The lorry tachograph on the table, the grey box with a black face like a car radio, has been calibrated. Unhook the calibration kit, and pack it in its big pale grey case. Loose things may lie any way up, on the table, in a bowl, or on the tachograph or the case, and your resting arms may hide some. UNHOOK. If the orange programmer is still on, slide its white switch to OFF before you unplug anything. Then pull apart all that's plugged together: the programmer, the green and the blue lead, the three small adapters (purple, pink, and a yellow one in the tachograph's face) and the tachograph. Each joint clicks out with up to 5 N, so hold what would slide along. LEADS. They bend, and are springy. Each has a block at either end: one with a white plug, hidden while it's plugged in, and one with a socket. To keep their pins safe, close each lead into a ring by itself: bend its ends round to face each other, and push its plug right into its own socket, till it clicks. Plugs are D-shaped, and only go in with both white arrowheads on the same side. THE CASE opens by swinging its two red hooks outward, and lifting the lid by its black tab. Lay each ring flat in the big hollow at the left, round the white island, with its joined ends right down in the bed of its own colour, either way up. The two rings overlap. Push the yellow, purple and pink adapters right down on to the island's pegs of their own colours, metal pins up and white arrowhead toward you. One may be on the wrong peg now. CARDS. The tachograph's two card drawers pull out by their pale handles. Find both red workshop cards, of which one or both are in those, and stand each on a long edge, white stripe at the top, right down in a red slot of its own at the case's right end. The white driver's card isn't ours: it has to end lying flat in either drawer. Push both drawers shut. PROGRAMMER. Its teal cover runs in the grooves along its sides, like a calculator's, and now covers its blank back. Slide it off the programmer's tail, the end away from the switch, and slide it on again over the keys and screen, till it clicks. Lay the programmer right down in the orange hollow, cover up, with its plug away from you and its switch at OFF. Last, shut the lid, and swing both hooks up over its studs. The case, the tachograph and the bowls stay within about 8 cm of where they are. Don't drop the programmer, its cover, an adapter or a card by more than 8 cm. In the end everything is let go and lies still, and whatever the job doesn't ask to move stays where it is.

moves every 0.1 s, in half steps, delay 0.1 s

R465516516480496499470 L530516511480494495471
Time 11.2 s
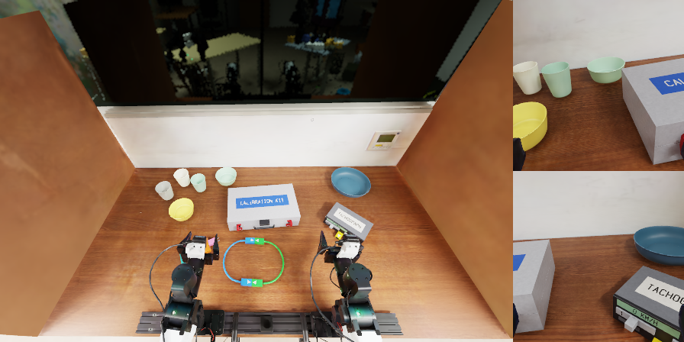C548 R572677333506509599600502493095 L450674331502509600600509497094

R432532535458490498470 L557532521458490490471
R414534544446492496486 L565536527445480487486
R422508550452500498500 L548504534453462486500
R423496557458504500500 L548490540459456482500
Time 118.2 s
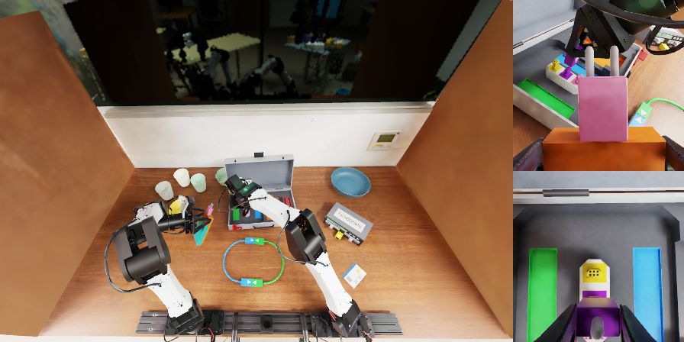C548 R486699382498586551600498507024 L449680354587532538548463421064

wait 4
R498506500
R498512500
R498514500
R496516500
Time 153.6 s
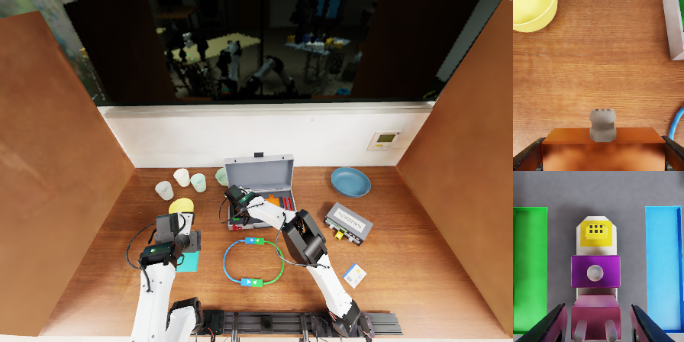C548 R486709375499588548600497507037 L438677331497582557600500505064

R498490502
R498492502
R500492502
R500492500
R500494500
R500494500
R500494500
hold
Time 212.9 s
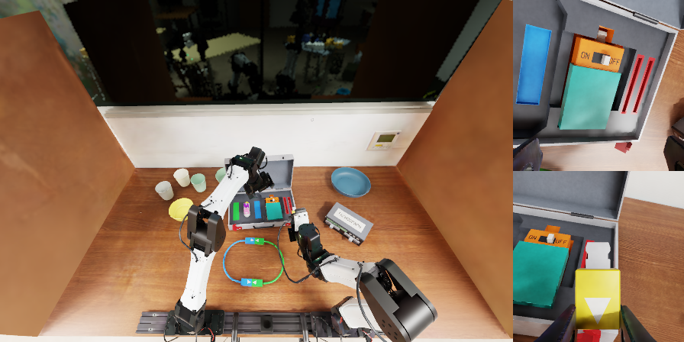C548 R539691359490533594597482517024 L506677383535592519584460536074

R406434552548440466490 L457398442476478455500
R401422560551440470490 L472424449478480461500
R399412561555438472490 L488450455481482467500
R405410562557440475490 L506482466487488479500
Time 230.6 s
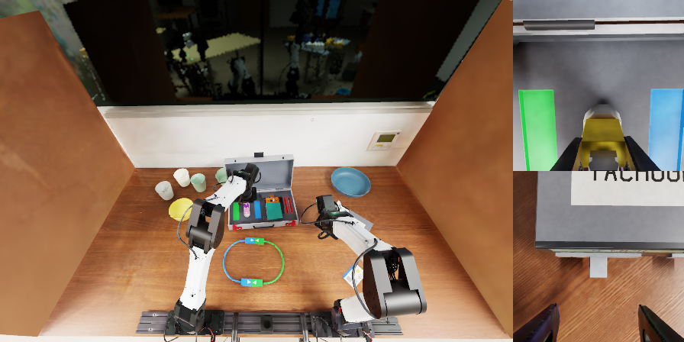C548 R580704351536586536575497434046 L486705389496596527599502510024

L496544492
L496544492494500502500
L496544492494500502500
L496544492494502502500
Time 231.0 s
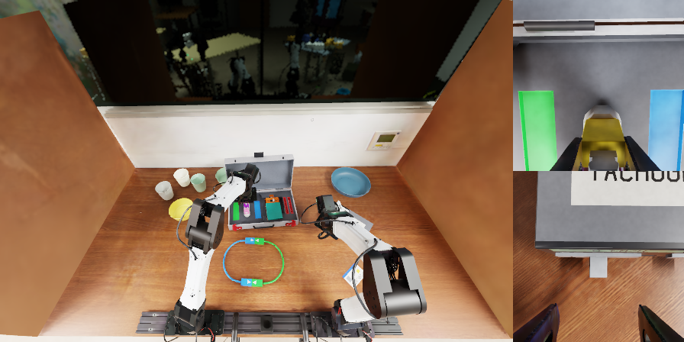C548 R580704351536586536575497434046 L486705389496596528599501510024

L496544492494502502500
L496544492492500502500
L496544492492500502500
L496544492492500502500
L498520496496500500514
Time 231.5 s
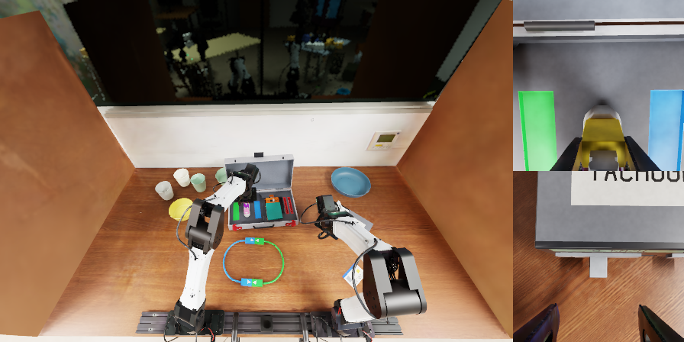C548 R580704351536586536575497434046 L486705389496596528599501510024

L500496500500500500514
L500494500500500500508
L500490500
L500490500
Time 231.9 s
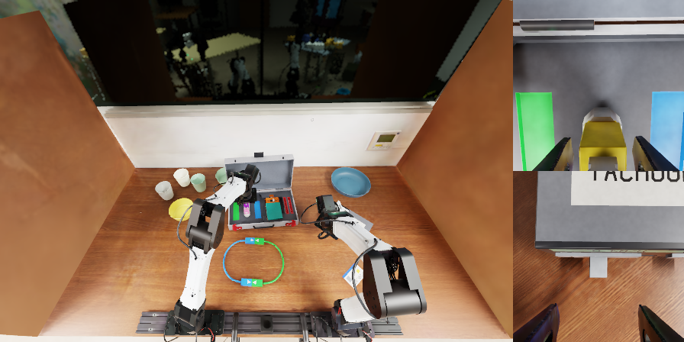C548 R580704351536586536575497434046 L486706389496596527599501510037

L500490502
L500490500
L500490500
L500490500
L500490502
L500490502
L500490502
L502490502
L502490502
L500490502
L500490502
L502490502
L500490502
L500490502
L500492502
L500492502
L500496502
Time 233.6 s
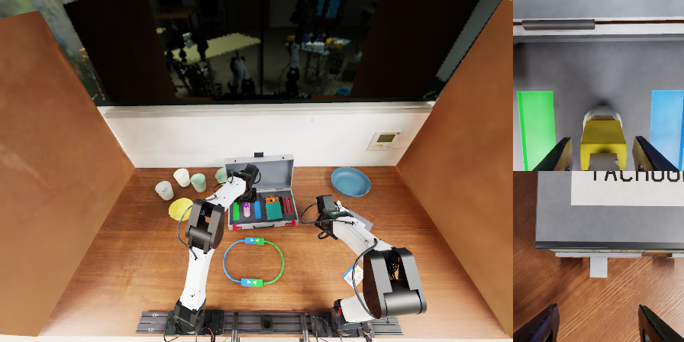C548 R580704351536586536575497434046 L486705389496596528599501510037

hold
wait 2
R506514506500500500494
R513526515502500500494
R512528509
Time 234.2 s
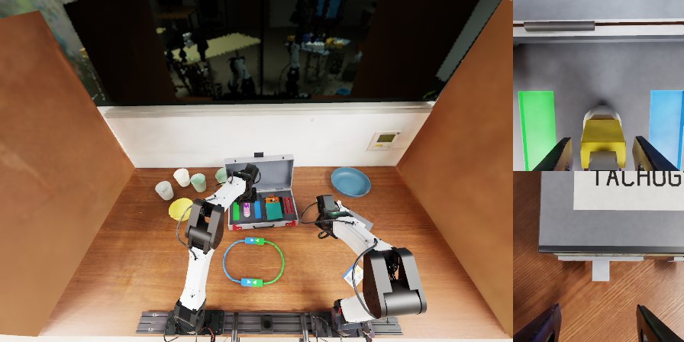C548 R580703353536585538574499433043 L486705389496596528599501510037

R510544498490500500500
R508550494490498500500
R508552496490498500500
R505544488490498502500
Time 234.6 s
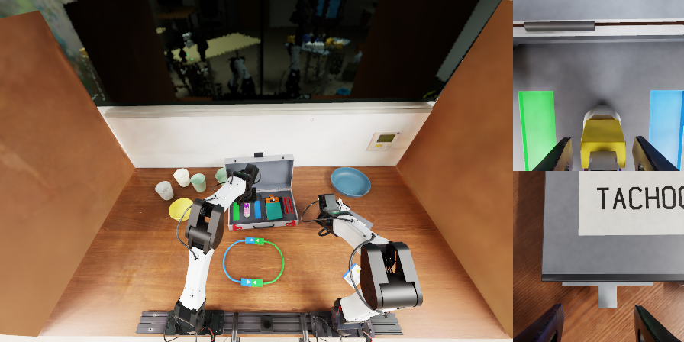C548 R582705357536584540574500433041 L486705389496596528599501510037

R503544482488498501500
R503544484488498501500
R505550484488498501500
R505550484488498501500
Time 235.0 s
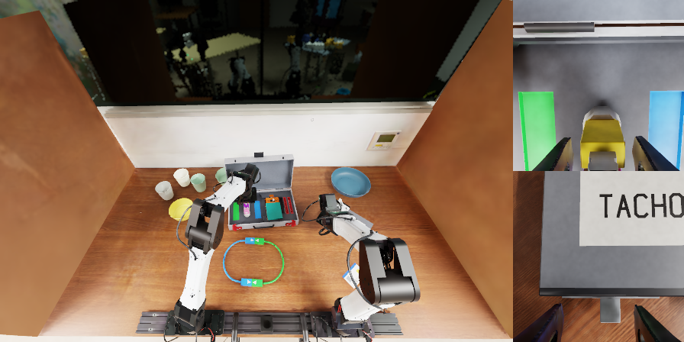C548 R583707358536584540574500433041 L486705389496596528599501510037

R505550482488498501500
R503546480488500501500
R505540480488500499500
R505534478490500500500
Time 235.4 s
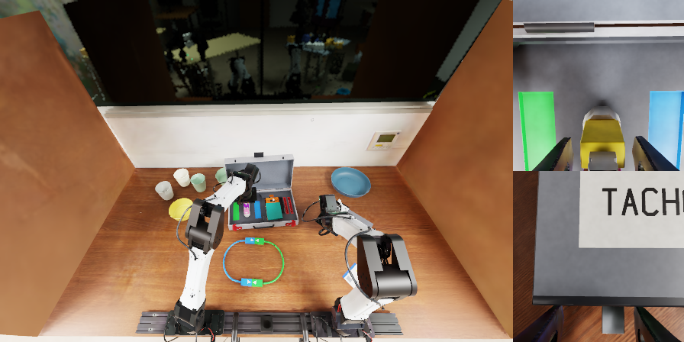C548 R584710359535585540575500433041 L486704389496596528599501510037

R505532480490500500500
R505530478490500500500
R505530480490500498500
R503526482492500498500
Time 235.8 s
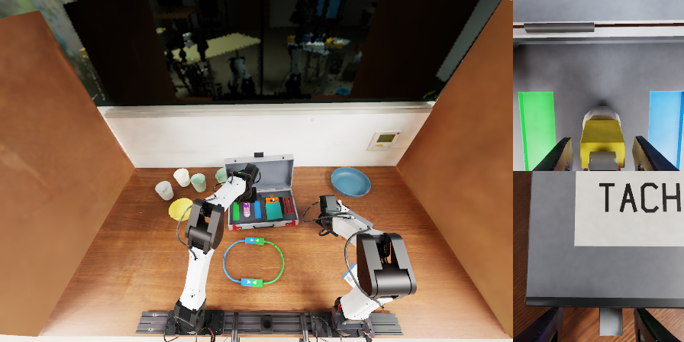C548 R584711358535585539575500433041 L486704389496596528599501510037

R501520486494500500500
R501520486494500500500
R501520486494500500468
R501520484494500500468
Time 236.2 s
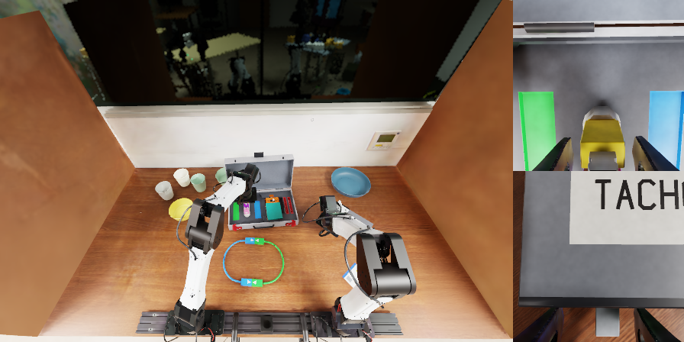C548 R584712358536585539574499433033 L486704389496596528599501510037

R497518488494500502485
R492520492494498504500
R490520492494498506495
R492520492494498506495
R490520492496498506504
R490520492496498506500
R490520492494498506500
R490520492494498506500
R477520475494498506500
R462520460494498506500
R451522444494500506500
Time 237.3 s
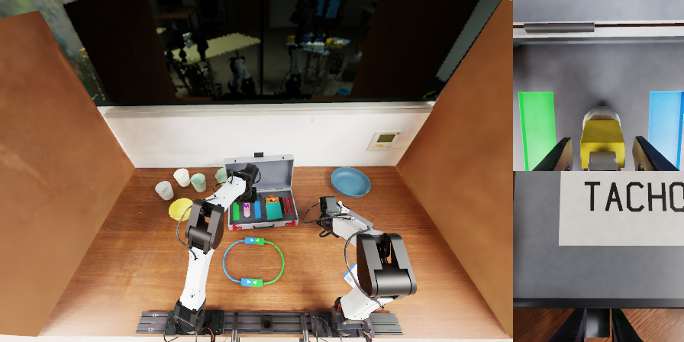C548 R585712357538584538574497433014 L486704389496596528599501510037

R443522433494500506500
R441520431494500506500
R439520431494500508500
R441520435494500508500
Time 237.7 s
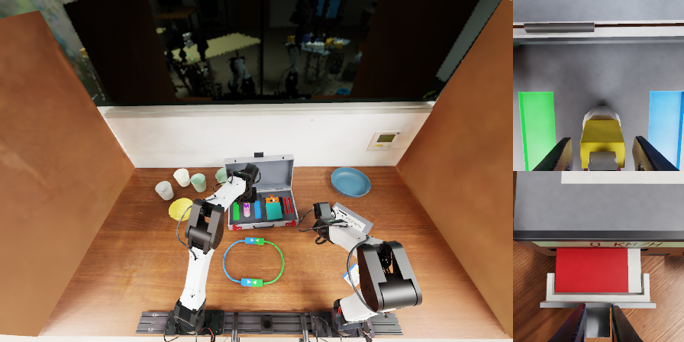C548 R579711350539583540574497433014 L486704389496596528599501510037

R447520442494500508500
R454520448494502508500
R466518460494502508500
R468518462492500508500
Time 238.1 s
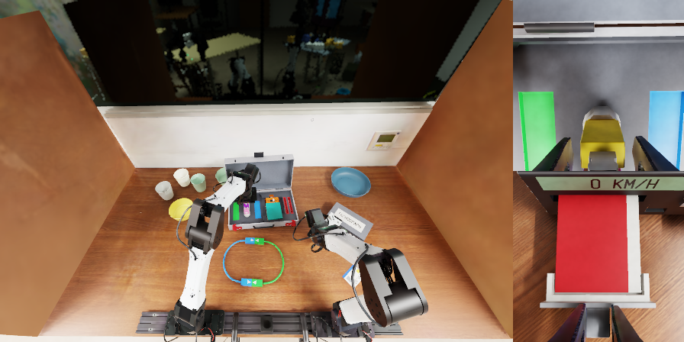C548 R574712345539583540574497433014 L486704389496596528599501510037

R468518462492500508500
R468518462494500508500
R468518462494500510500
R470518465494500510500
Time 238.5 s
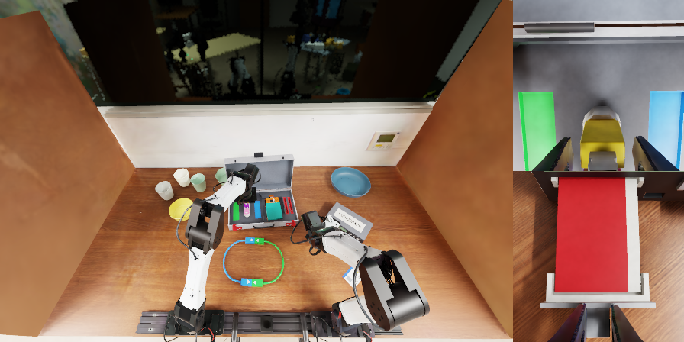C548 R571712342540583540574496433014 L486704389496596528599501510037

R470518465494500510500
R469518467494500510500
R473518469492500510500
R477518473492500510500
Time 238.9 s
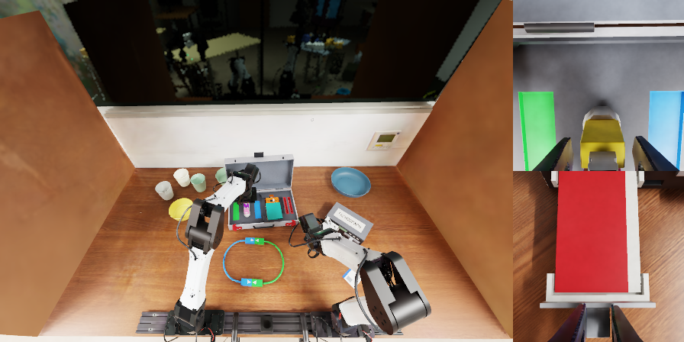C548 R570712340540582540574496433014 L486704389496596528599501510037

R479518477492500510500
R479516477492500510500
R481516477493500512500
R481516477493500512500
R481518477492500510500
R481518477492500510500
R481516477493500512540
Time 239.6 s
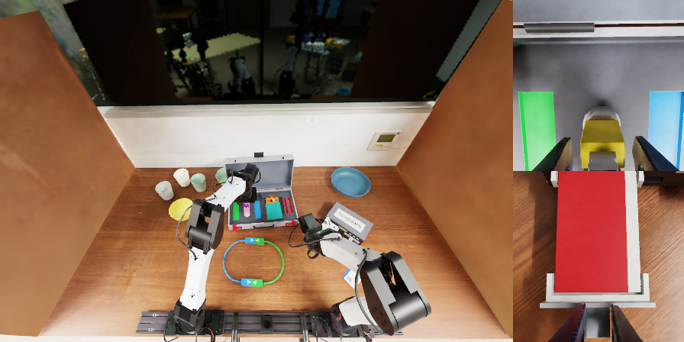C548 R569712340541582540574496432014 L486704389496596528599501510037

R481516477493500512540
R483512481494498508540
R488500495500500504526
R496496502502500502515
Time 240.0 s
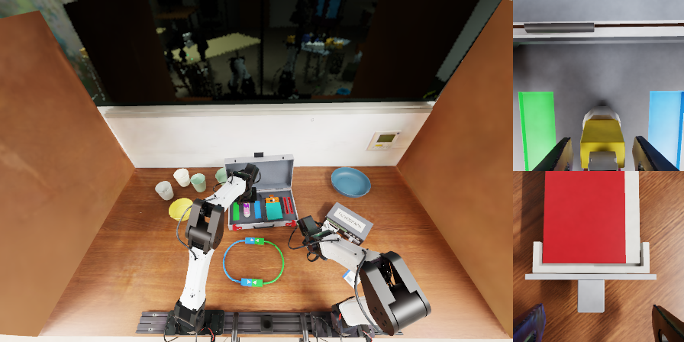C548 R567715336536586536574496433069 L486704389496596528599501510037

R500494502
R502494502
R502494504
R502494504
R506476510506500492500 L500492500
R511456515509500488500 L500484500
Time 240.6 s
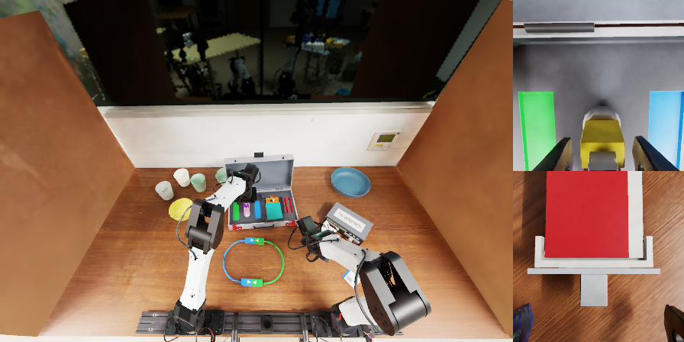C548 R567715336536587535574497433077 L486704389496596528599501510037

R503430512506500492500 L500476500
R493410514504500500500 L500474500
R508406542491500520500 L502472500
R527414565476500537500 L502470500
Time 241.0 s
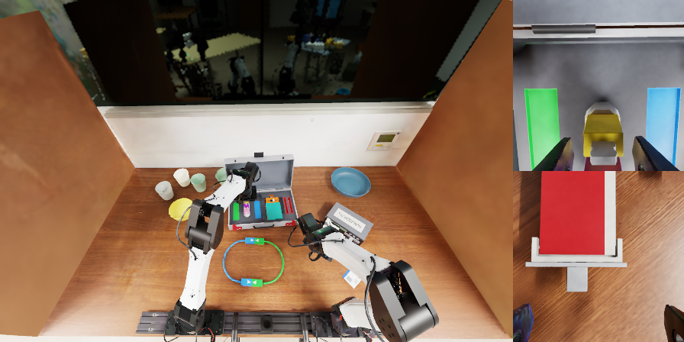C548 R568706334538587531574491433077 L486702389496596527599501510037

R537444574468496545500 L502468502
R529478569464488546500 L502468500
R510522546474484535500 L502464502
R498548536489484524500 L502462500
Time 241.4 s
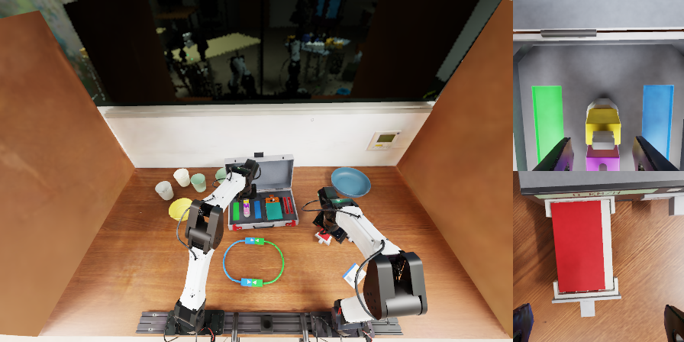C548 R576697343522596515571494430077 L486698389496596527599502510037

R491540520497486514500 L502470502
R496528508498490508500 L502482500
R500520500494494504500 L500490498
R504516502 L500492498
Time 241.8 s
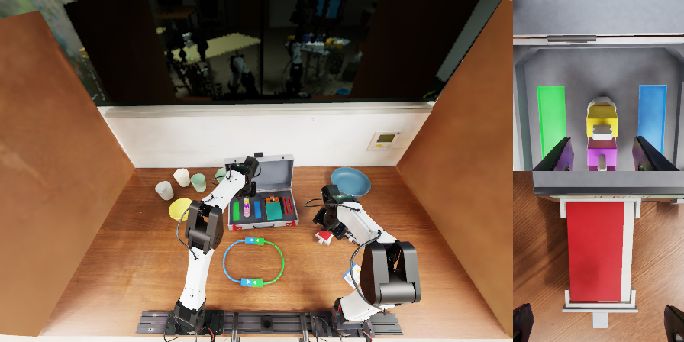C548 R574700346515598514575498434077 L486695390496596528599501510037

R504516502 L500492498
R504514502 L500492498
R502512502 L500492498
R502506502 L500492498
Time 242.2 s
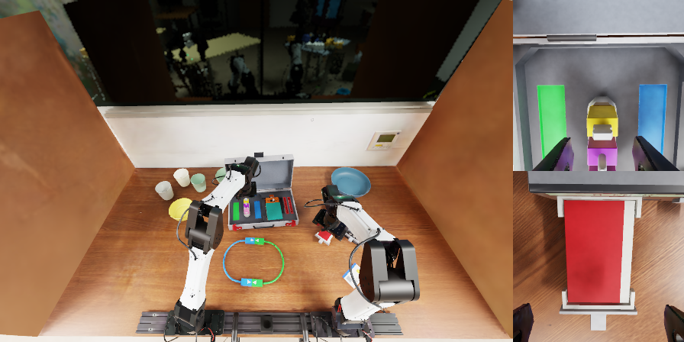C548 R575701346514598512576497435077 L486695390496596528599501510037

R502504502 L500492498
L500492498
L500492498
L500494498
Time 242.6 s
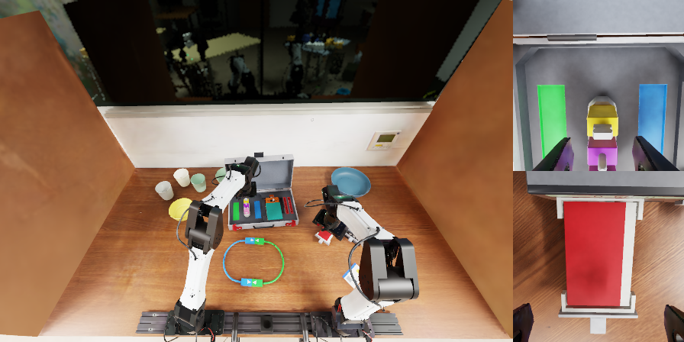C548 R575702346514598512576497435077 L486694390496596528599501510037

L500496498
hold
hold
L500504498
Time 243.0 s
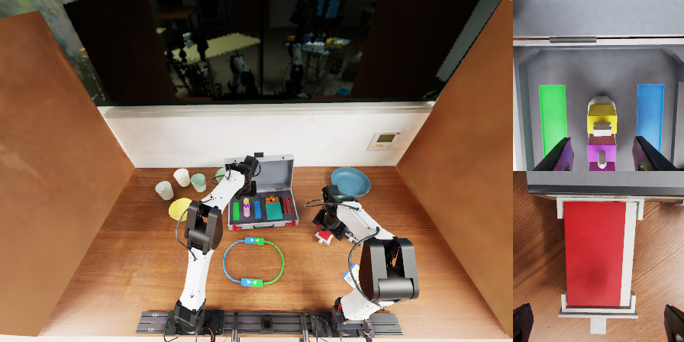C548 R575702346514598512576497435077 L486693390496596529599501510037

L500504498
L500504498
L500504498
L500504498
L500504498
L500504498
L500504498
L500504498
L500504498
R506514506 L500504498
R512530511500502500500 L500504498
R512542507 L500504498
R508542500 L500504498
R504532500 L500504498
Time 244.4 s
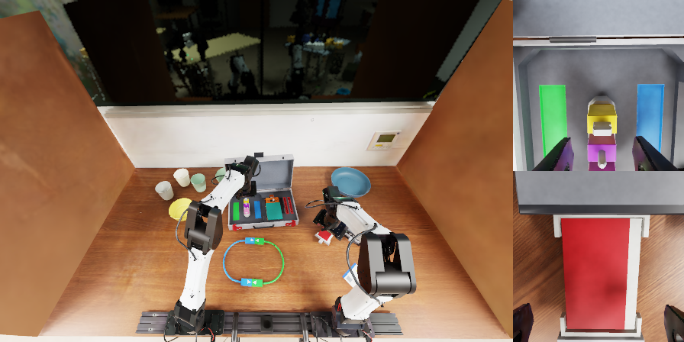C548 R577707348514598513575498434077 L486693390496596529599501510037

R502518498
R502516496
R502516498
R500520498
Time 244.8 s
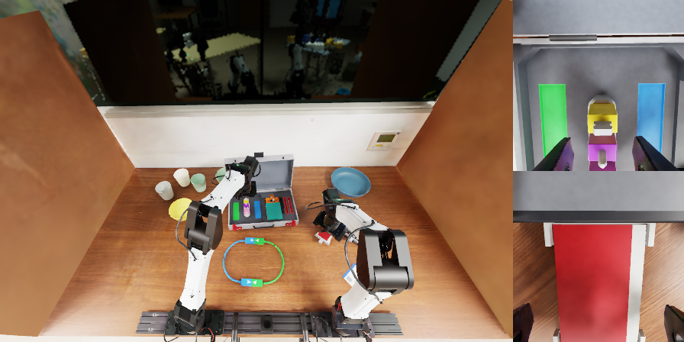C548 R577710349514598513575498434077 L486693389496596528599501510037

R500520498
R500520498
R500516498
R500512496
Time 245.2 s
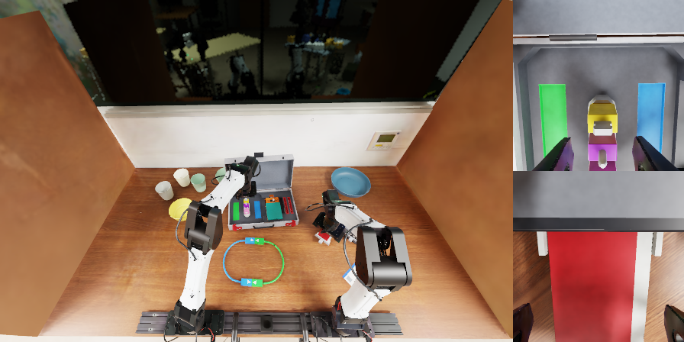C548 R578713349514598513575498434077 L486693389496596528599501510037

R498506496
R498502496
hold
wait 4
R500500500500500500473
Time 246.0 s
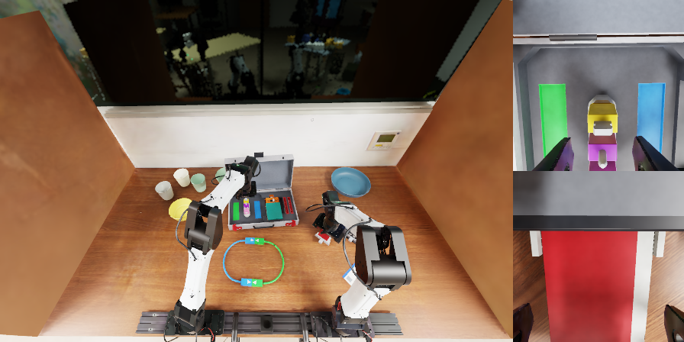C548 R578714349514598512575497434077 L486694389496596528599501510037

R500500500500500500473
R500500500500500500487
hold
hold
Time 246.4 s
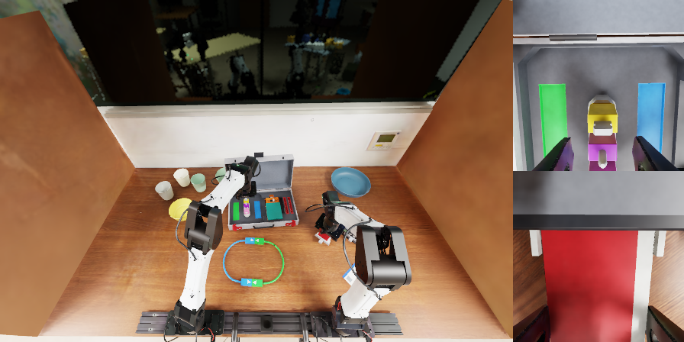C548 R578714349514598512575497434054 L486694389496596528599501510037

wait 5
R498472500502500500500 L504488490500506498490
R496442500504498500500 L509474480502512498490
R479424511518482493500 L515458473504516496495
R467410523537466484500 L517442473508520494500
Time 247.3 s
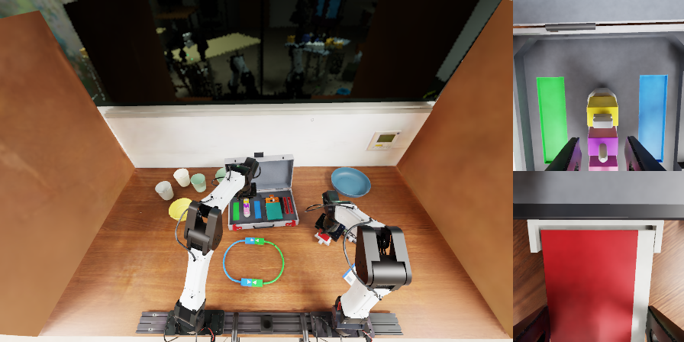C548 R577713348513599511576497435054 L486694387497596526600501508028

R453420526547452476500 L517436473508522494500
R447442520547444472500 L517442473508522494500
R449460512543444470500 L515448471506522496500
R452464508542444468500 L516452467504522496500
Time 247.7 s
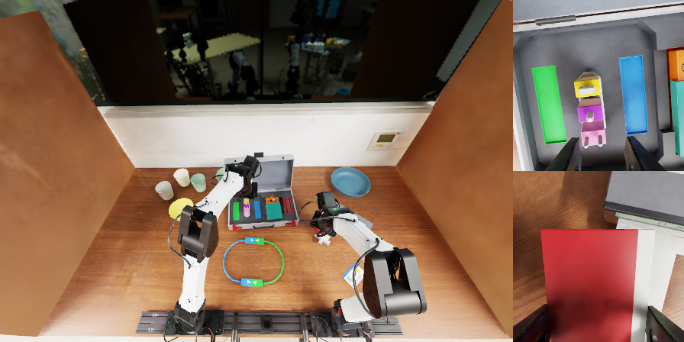C548 R569703352515591539589505455054 L489686382502595530600498499028

R450460510544444466500 L516452467504522496500
R449458512544444466500 L516452467504522496500
R450460510544444466500 L516450467504522496500
R448462510544444466500 L516452467504522494500
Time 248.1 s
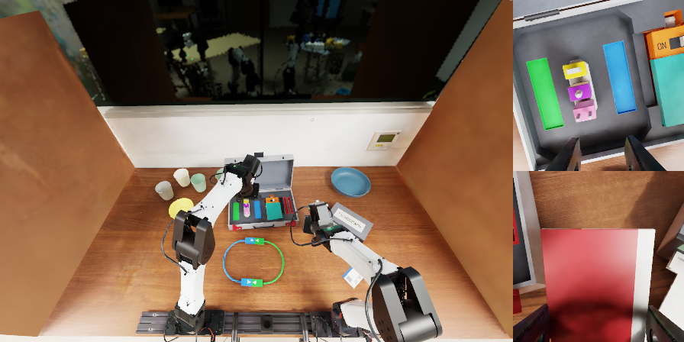C548 R559698355510576564599501485054 L492679377506595531599497489028

R446462508544444464500 L516452467504522494500
R444462507544442464500 L514452467504522494500
R442464505544442464500 L516452467504522496500
R436466505544440466500 L516454467504522496500
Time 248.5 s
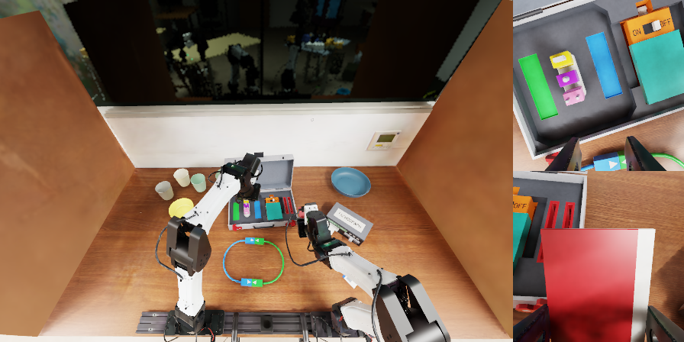C548 R551694358498555583598486511054 L494672372512594531598495479028

R430468503544436466500 L518452467506522496500
R426476503542436466500 L517448469506522494500
R422488500538434464500 L515446469506522494500
R420490498538434464500 L517446471506522492500
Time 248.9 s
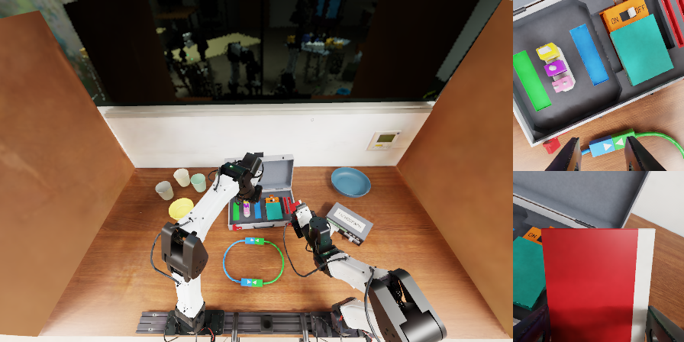C548 R542687361479532592588466532054 L496667366516594530595494469028

R420484498542434466500 L519442473508522492500
R420482498544434466500 L521436473510522492500
R424484499544434466500 L523434475512522491500
R424480501546434468500 L527434477515524489500
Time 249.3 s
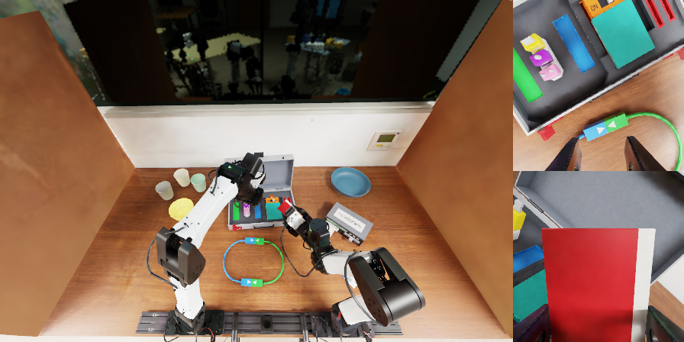C548 R531685362454517587568444547054 L499663360520594528591492460028

R422464506549432470500 L525454487512518491500
R420452508553432472500 L522472497510514492500
R420450504555432474500 L518488507508508494500
R422452502557432475500 L515500513506506494500
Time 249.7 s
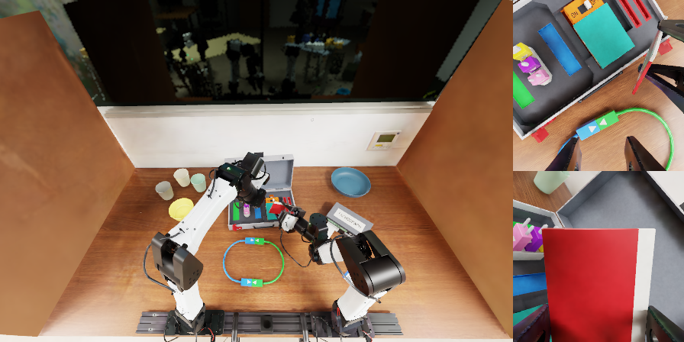C548 R521683364431509572543425551054 L502659358525592529588491453028

R424454501557432475500 L512510511504504496500
R426456499557432475500 L510518506
R448466494543450482500 L508512504
R470474491528468491500 L506504502
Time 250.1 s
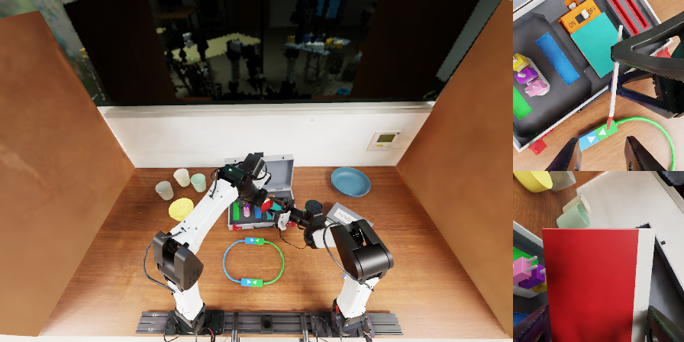C548 R510679365412504548518410540054 L503661359527591531587491452028

R486484491516482497500 L504498502
R492488500508490498500 L504498502
R494488504504494500500 L504498502
R496486508 L504498502
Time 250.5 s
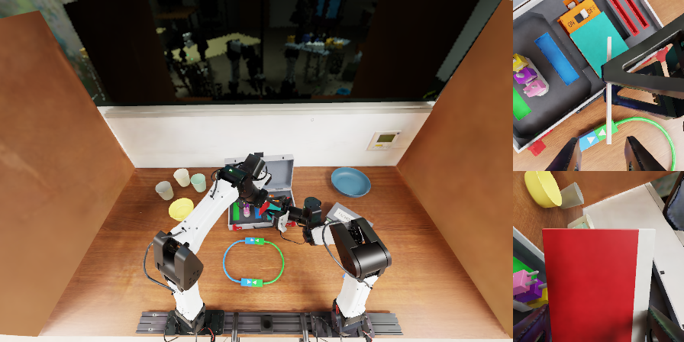C548 R508678363408503539511407534054 L504661359527591531587491452028

R498488506
R500494504
hold
hold
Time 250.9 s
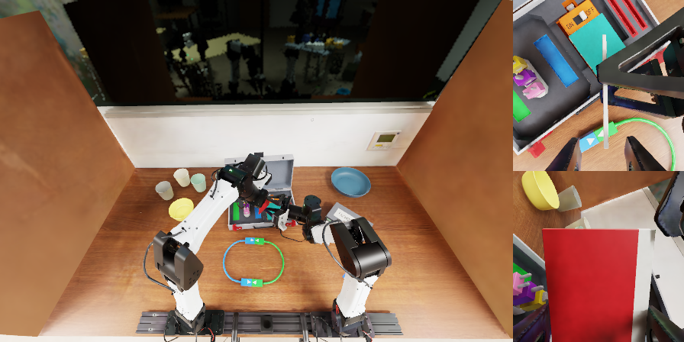C548 R507676364407502538511406533054 L504661359528591531587490451028

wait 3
L504508502
L508518504
L508528502
L506528502
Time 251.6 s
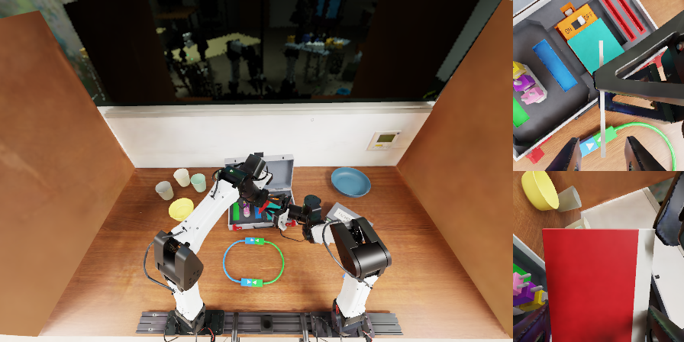C548 R507676364407502538511406533054 L505662360529590532586490450028

L504524502
L504524504
L504528506
L502530506
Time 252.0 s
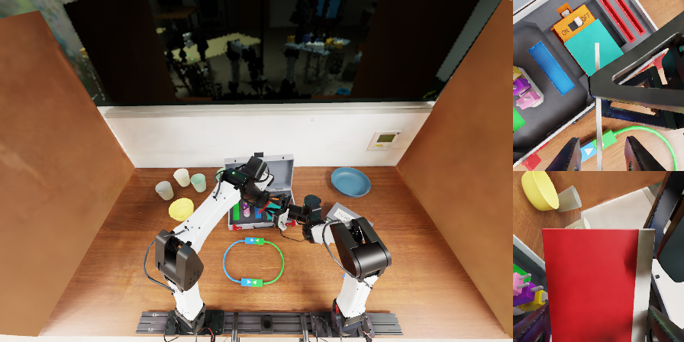C548 R507676364407502538511406533054 L506664361529590532586490449028

L502528504494496502500
L500526502494496502500
L500524502494496502500
L500522502494498502500
